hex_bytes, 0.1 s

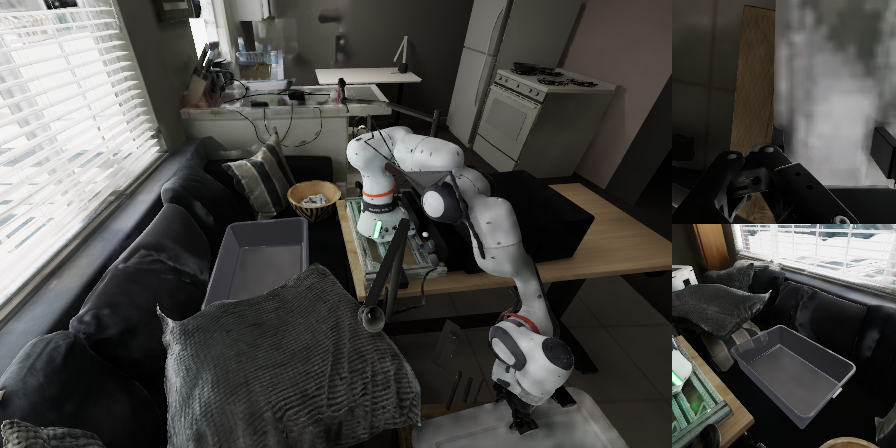R 492 987 411, -2 100 3, 20 3 -98, 64. Camera 1078, 0 59 81, 100 0 0

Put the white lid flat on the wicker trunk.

7E87E18858037F580CB97
